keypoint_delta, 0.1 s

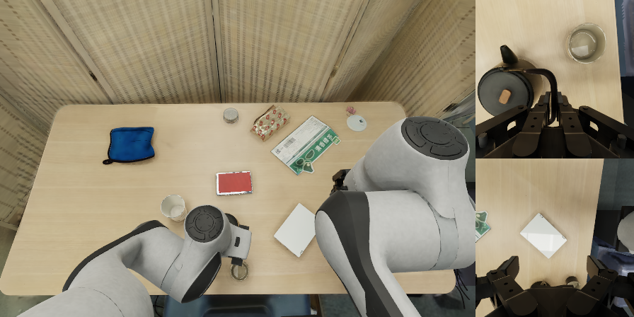R 221 594 141, 0 100 -4, 7 -4 -100, 85. L -61 812 100, 0 100 0, -21 0 -98, 7. Camera 895, -1 90 43, 100 1 0

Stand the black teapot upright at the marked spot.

L500500500501500504499500495
